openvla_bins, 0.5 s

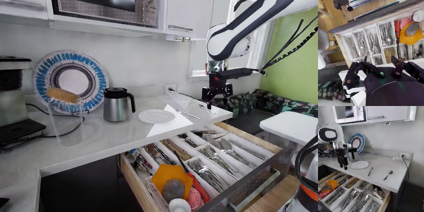R 276 6 726, 11 95 30, -95 20 -26, 87. Camera 382, 4 -94 -32

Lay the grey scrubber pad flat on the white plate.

100 159 111 136 156 138 255
